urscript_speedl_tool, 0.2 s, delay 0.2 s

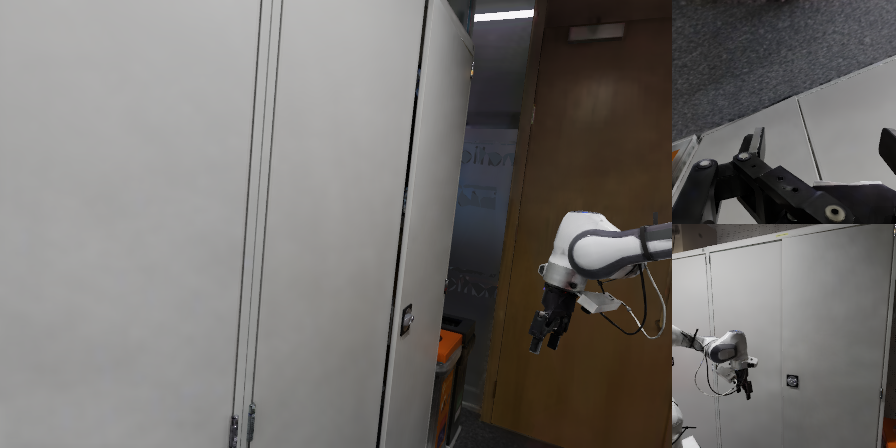R 531 366 969, -11 99 5, -79 -6 -61, 87. Camera 658, 1 11 99, 100 -9 0

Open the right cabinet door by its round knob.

speedl(in_tool([-0.026, 0.098, 0.049, -0.60, 0.11, 0.11]), a=5)
rq_move(1)
